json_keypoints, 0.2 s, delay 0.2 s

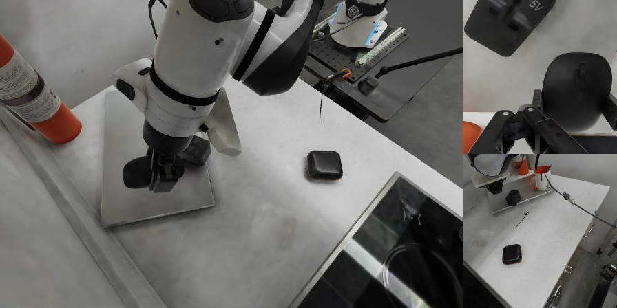R 839 68 90, 38 -18 -91, 47 88 2, 62. Camera 861 312 530, -32 -35 -88, -74 67 0
{"arm": {"points": [793.4, 89.6, 198.8, 819.2, 31.8, 89.0, 858.1, 104.0, 90.7]}}

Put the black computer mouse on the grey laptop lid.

{"arm": {"points": [821.1, 87.6, 154.5, 851.2, 38.7, 45.0, 878.0, 91.7, 44.9]}}
